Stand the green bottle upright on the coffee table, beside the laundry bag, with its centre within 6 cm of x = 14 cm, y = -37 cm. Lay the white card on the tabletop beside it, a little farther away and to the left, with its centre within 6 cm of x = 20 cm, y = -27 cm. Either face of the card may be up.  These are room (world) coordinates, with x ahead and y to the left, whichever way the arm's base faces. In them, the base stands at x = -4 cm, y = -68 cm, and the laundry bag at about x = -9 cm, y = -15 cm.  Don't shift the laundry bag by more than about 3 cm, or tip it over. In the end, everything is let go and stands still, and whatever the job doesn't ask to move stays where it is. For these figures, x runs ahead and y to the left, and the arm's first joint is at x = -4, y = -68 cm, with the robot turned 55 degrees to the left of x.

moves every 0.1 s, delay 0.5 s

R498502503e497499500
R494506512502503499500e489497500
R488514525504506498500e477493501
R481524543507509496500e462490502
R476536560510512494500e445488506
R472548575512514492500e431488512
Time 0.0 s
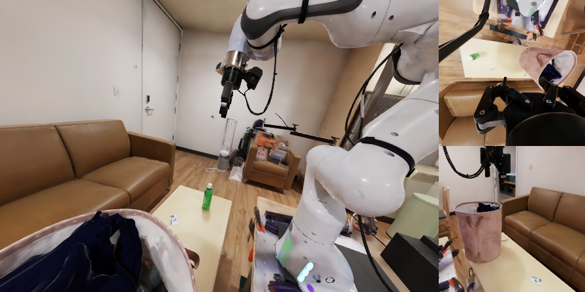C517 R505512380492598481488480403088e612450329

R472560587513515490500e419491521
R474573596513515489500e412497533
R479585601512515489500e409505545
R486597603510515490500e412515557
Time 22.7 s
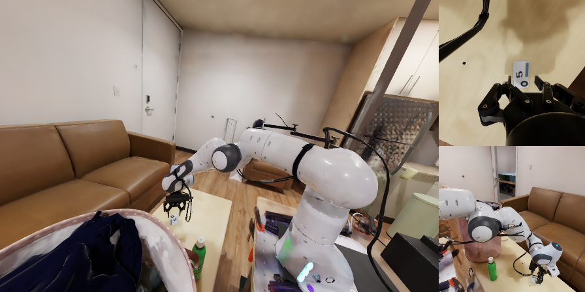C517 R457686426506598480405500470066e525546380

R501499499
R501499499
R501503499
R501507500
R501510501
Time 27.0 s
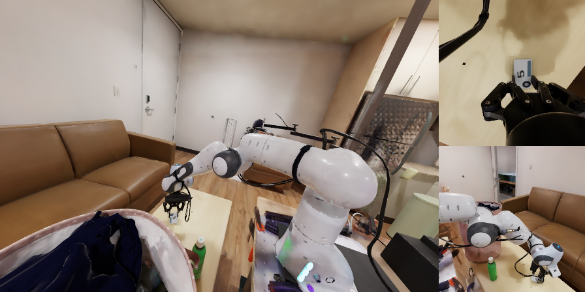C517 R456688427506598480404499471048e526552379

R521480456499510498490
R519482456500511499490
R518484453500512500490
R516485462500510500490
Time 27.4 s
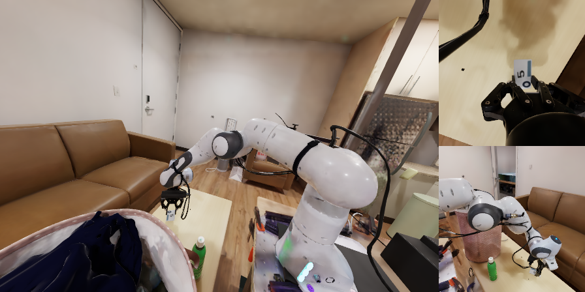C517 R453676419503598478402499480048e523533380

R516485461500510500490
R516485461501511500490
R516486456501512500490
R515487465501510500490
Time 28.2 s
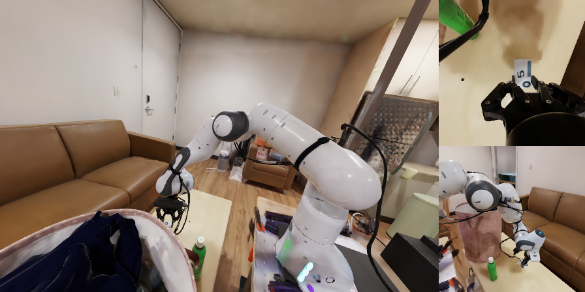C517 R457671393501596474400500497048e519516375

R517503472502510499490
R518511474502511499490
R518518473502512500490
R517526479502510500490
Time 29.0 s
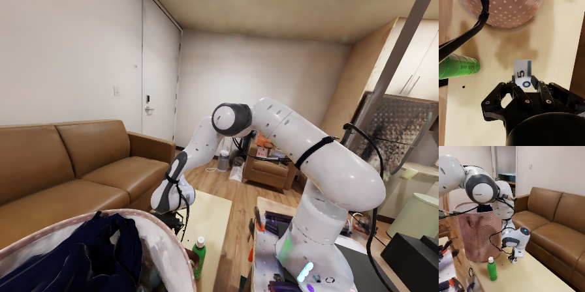C517 R460672370497596471401501512048e517511370

R503517506503504501490
R502515507503504501490
R502514507503503501490
R502512507503503501490
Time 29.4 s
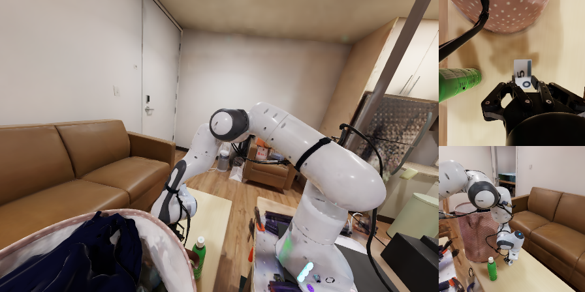C517 R464680362496596471402501518048e516517370

R502512507503503501490
R503512507503503500490
R503513507503502500490
R503511507503502500490
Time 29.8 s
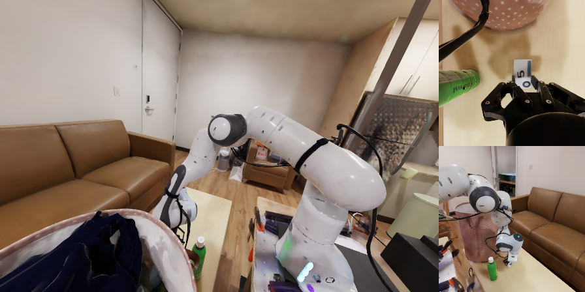C517 R464684362495596471402501519048e515521370

R504508508503502500490
R504506508503502500490
R504504508503502500490
R505503508503502500490
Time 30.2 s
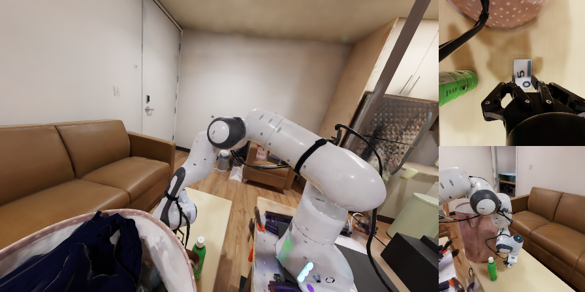C517 R464687362495596471402501520048e515523370

R505503508503502500490
R505503507503501500490
R505502506
R505501504
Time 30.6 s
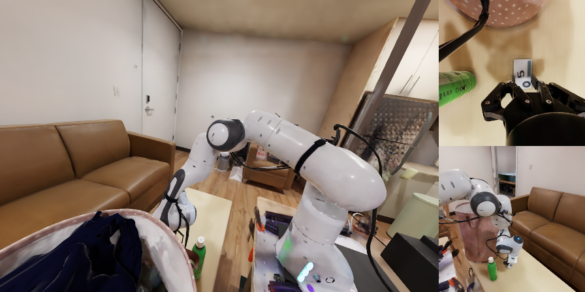C517 R464689361495595471402501520048e515525370

R503500502
R502499501
R502498500
R502498500
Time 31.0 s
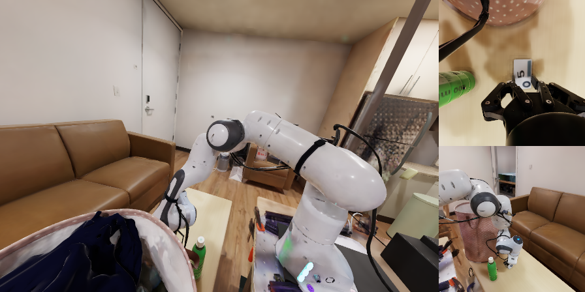C517 R464689363494596472403500522048e515526370

R502498499
R501498499
R501498500
R500498500
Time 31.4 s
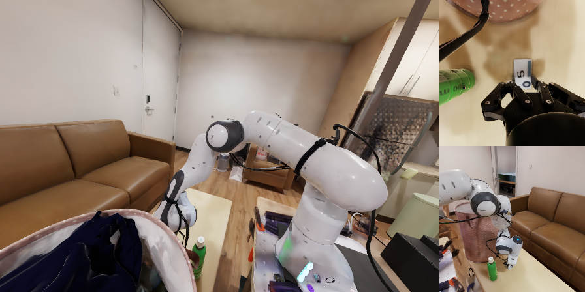C517 R464690363494596474402500522048e515526369

R500498500
R500498500
R500498500
R500496500499500500540
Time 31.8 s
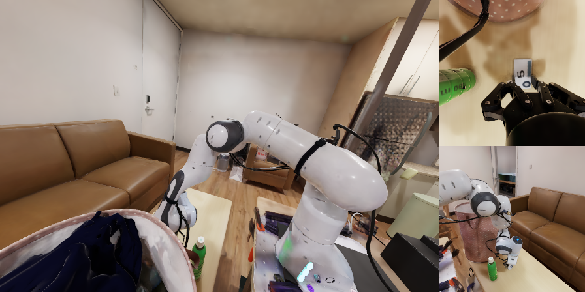C517 R465690363494596474402500521048e514526369

R500495500499500500540
R500492500499501500540
R501489500499501500533
R501482499499500500524
R501475499499500500515
R501464499499500500506
R501454498
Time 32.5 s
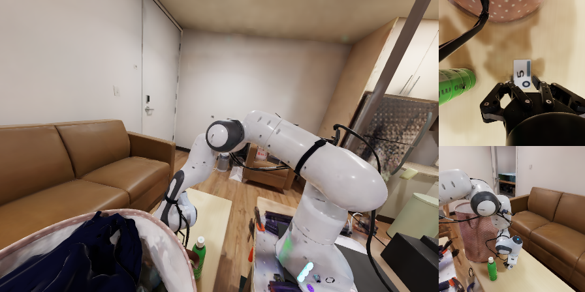C517 R465690363494596474402500521056e515525369

R502447497
R503442496
R504456494
R505471493497501498500
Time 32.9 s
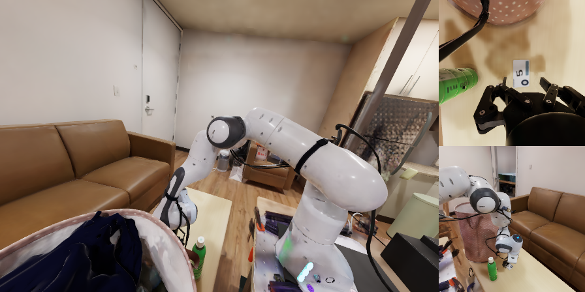C517 R465685364494596474402500521089e515521369

R505486492497502498500
R504495492497502498500
R502499493497502499500
R500500494497502499500
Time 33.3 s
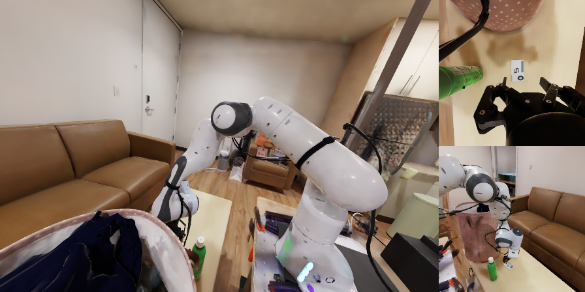C517 R464672365493597476402498520088e516510368

R498499496497502499500
R497499497
R496499499
R496499500
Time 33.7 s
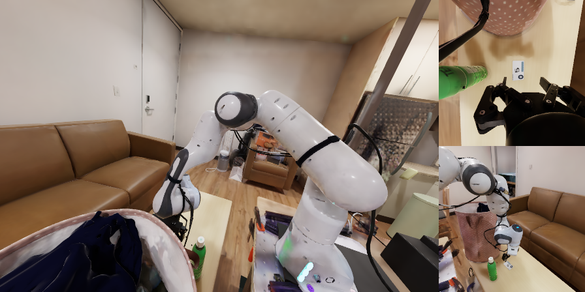C517 R465667365494597475402499520088e517504367

R496500501
R497501501
hold
hold
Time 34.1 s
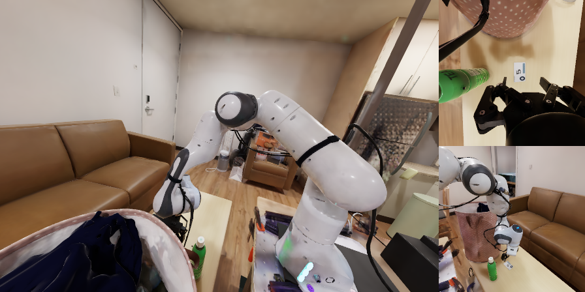C517 R466667363495596473402501522088e518504368

hold
R501502500
R501502501
R501502501
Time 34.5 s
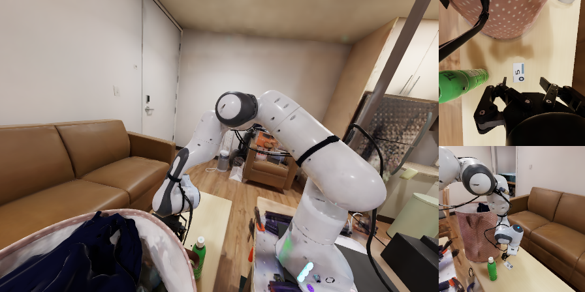C517 R465667363494596473403501522088e518504368

R501502501
R501502501
R501502501
R501502501
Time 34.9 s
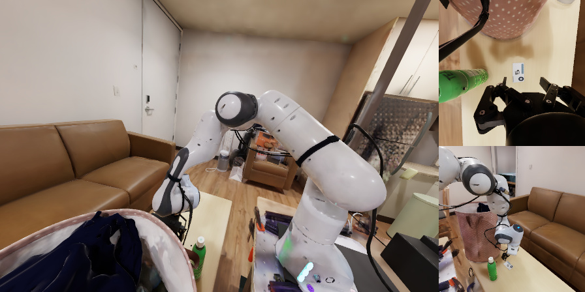C517 R465667363494596473402500522088e518504368

hold
hold
hold
hold
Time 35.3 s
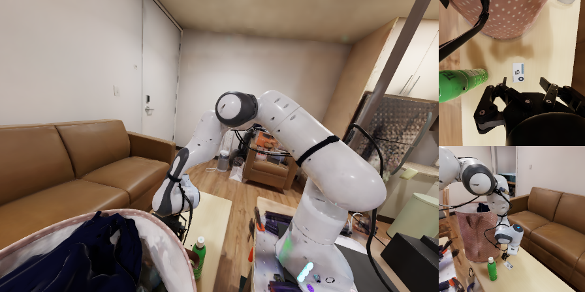C517 R465667363494596473402500522088e518504368

hold
hold
hold
hold
